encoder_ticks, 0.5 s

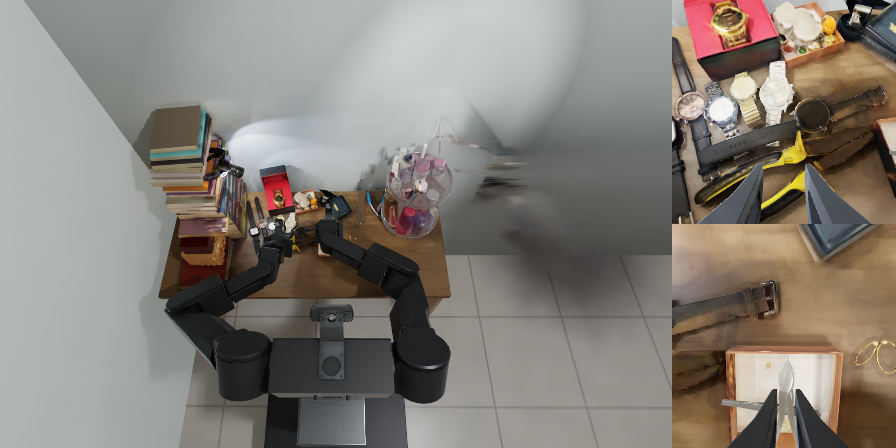R joints -53 1 70 -70 -46 -60 77, 516 22 55, 27 0 -96, 1 -100 0, 11. L joints 40 -41 -66 108 53 51 -41, 489 187 101, 73 -11 -67, -15 -99 0, 26. Camera -125 -21 1335, 48 1 -88, 0 -100 -1
1449,2061,2848,1256,1524,1360,2930,11,2500,1583,1298,3277,2646,2625,1577,26

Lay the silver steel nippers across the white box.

1451,2065,2850,1275,1481,1376,2885,0,2500,1583,1298,3277,2646,2625,1577,27
